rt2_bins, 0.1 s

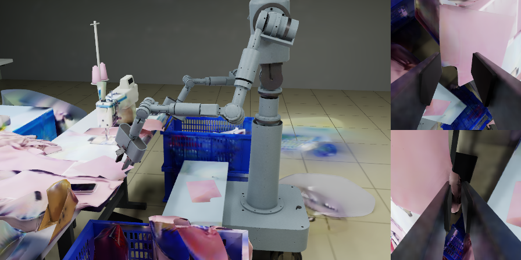R 557 -120 350, 49 10 -87, -85 -17 -50, 12. L 623 492 396, 42 -28 -86, 71 -49 51, 40. Base. Head 0 47. Camera 124 1910 1088, 11 -93 -34, -99 -12 0

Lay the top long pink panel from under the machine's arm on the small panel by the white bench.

0 117 127 139 128 128 128 255 128 128 128 128 128 128 139 128 128 128 128 128
